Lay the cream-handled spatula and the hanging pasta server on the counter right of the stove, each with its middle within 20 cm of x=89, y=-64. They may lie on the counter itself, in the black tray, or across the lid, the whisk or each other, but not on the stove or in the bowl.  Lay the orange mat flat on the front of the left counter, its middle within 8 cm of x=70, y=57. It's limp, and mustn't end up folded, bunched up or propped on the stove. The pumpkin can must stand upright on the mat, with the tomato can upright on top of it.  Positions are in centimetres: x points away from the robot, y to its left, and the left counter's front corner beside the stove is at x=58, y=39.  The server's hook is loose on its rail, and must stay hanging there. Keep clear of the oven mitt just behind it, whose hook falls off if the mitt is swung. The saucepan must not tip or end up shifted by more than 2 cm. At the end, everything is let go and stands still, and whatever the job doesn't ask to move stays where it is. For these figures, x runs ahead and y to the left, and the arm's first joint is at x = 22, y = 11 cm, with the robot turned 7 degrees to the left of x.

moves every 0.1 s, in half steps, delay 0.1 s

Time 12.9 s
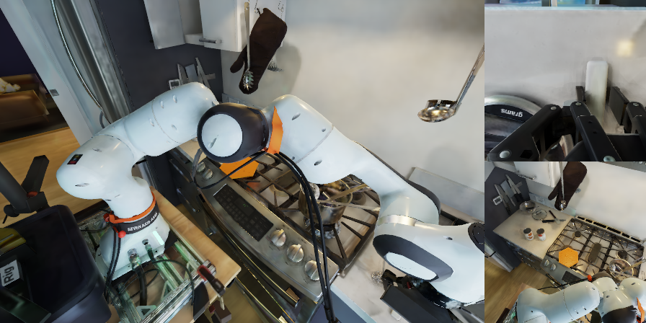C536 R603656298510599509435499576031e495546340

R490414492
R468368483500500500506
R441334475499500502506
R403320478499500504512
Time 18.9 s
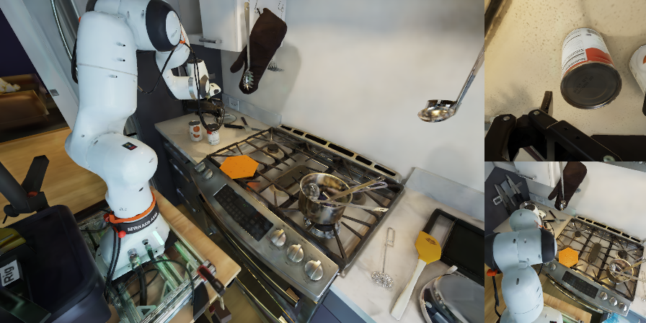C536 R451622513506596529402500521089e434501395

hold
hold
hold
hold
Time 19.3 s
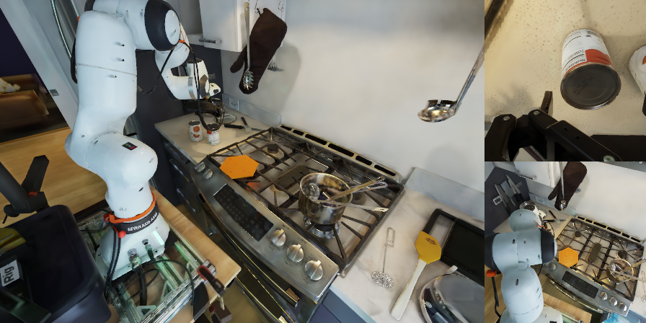C536 R451621513506596529402500521089e434501395

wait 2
R503526510
R504550517
R506568524
R505582532
R505580538
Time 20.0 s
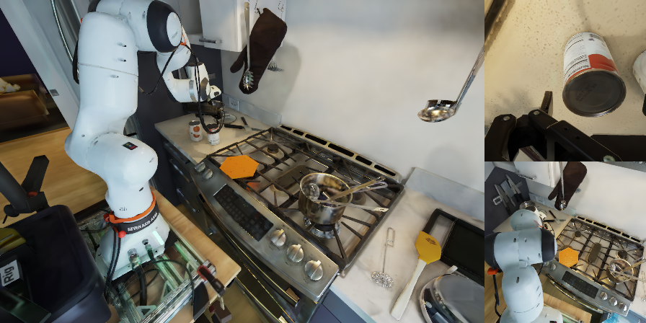C536 R452626513507596529402500521089e434503397

R505574543
R506558541
R504546534
R504530529
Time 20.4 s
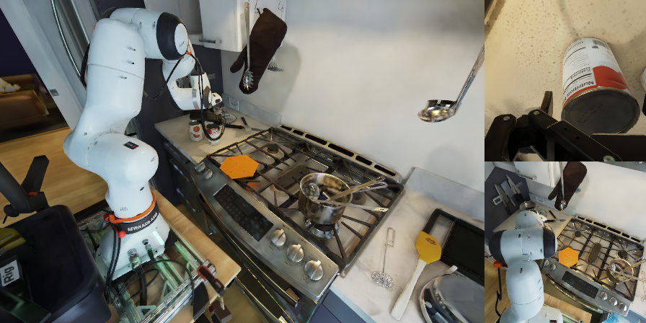C536 R452636515506596528402500521089e436508402

R503520525
R502512522
R503510520
R504510519
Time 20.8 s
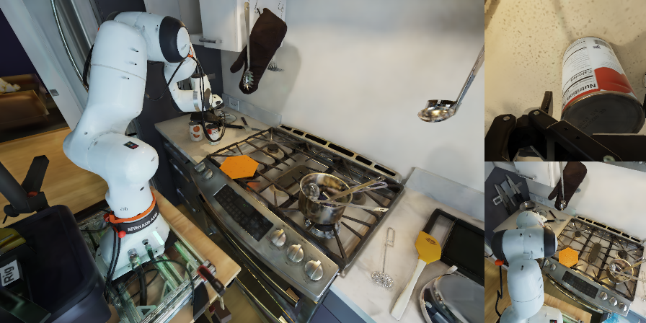C536 R452637516506596529402500521089e436509404

R504510519
R502510516500500500460
R502510511500500500460
R500506506500500500460
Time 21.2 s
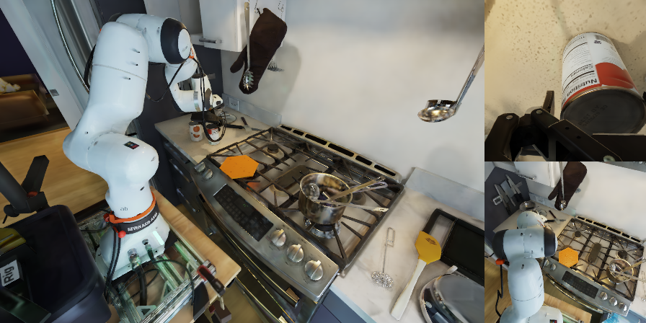C536 R453638518506596529402500521082e437510405

R501502503500500500460
R501476498500500500460
R499450497498500499460
R497430525
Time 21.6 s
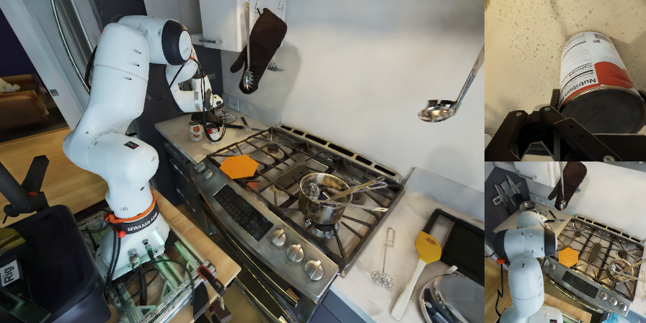C536 R453638519506595529402500521076e437511405

R492412555
R485414589500510500490
R480430614502520501490
R477468622503540503490
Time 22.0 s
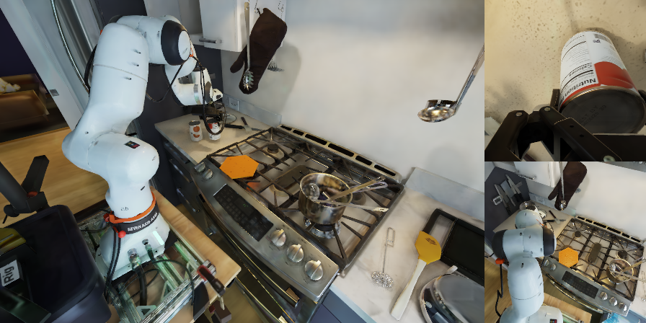C536 R452629527508596528403501525076e435513408

R483502624501554503490
R491532603501552503490
R498544585502542501490
R504538557503526499490
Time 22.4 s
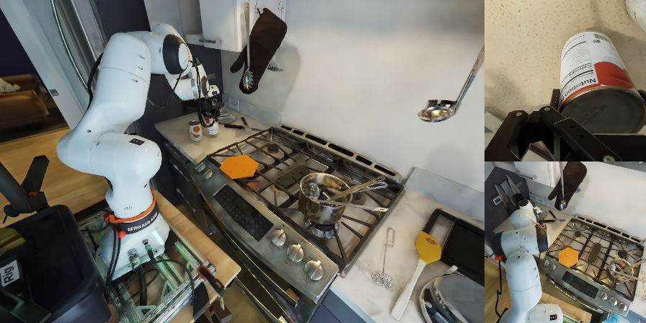C536 R449633541514596525412500547076e430522416

R510528536501514498490
R511510521501508498490
R510498512
R507498503
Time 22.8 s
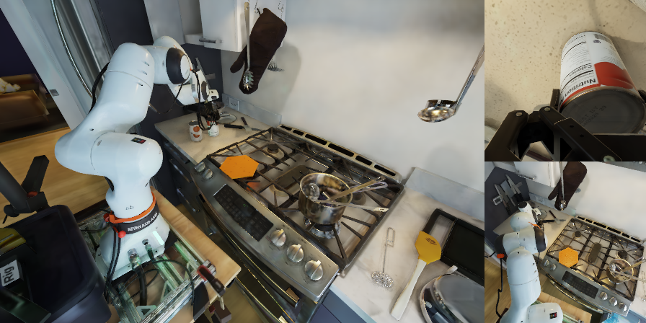C536 R449638546516595526415500552076e429529421

R504498500
R503498497
R503498497
R501498496
R501498496
R501498496
R501498496
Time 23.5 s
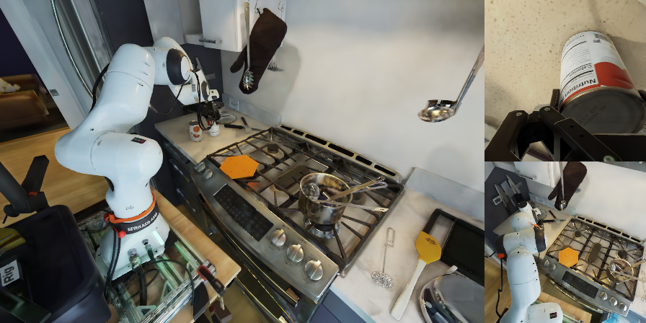C536 R450638546516595526415500553076e429530421

R501498496
R501498496
hold
hold
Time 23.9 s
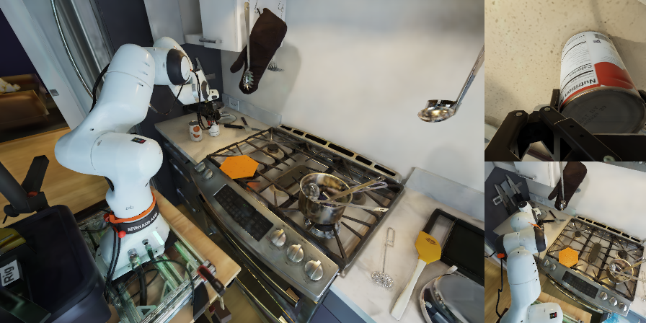C536 R450638546516595525415501553076e429530421

hold
R501500498499500502514
R501500498499500502514
R501500498499500502514
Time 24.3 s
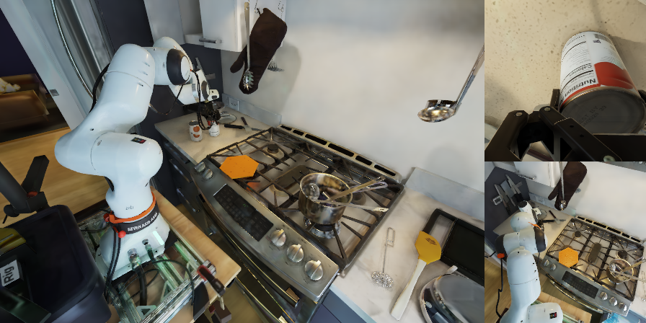C536 R450638546517596524415501553082e429530421

R498498499501498503507
R496462500
R496426500
R498400478498498499500
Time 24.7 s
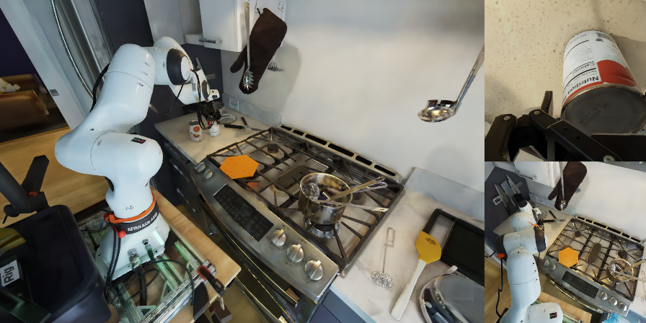C536 R451637546517595525416501554089e429529421

R499386452493498497500
R503416396482498491494
R509454347473498486494
R515486309467498479490
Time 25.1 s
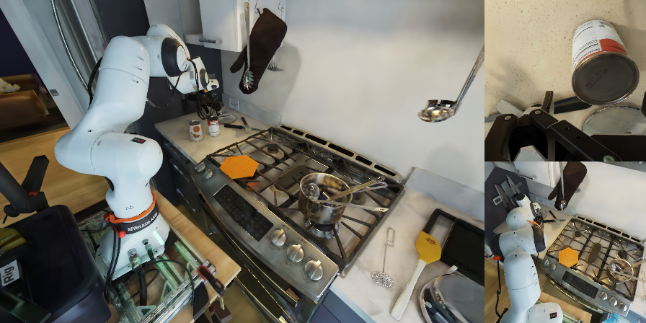C536 R453622539520596519416507554083e427520415

R520502289466498476495
R521504283467500475491
R519500282467500475495
R519496282469500475492
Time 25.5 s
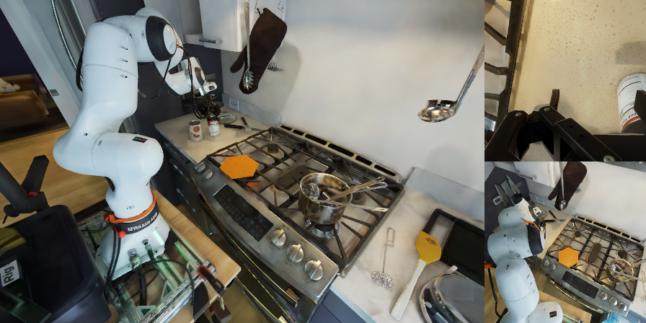C536 R457624516530595504418524551074e425509407

R517494286469500475500
R518494289471500476485
R518494291471500476488
R518498295471500476491
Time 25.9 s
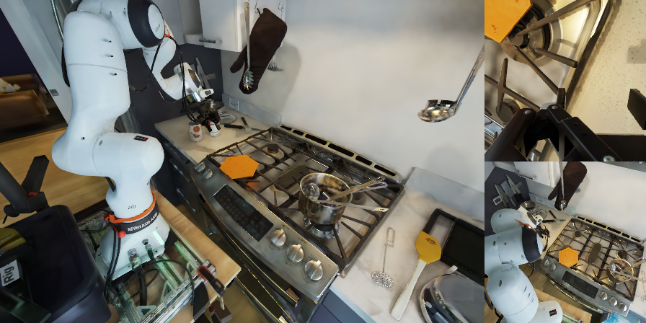C536 R461624487542590487422543546061e422500396

R519500298473498475500
R531522323478498479500
R541542349485496484500
R541550393491496490500
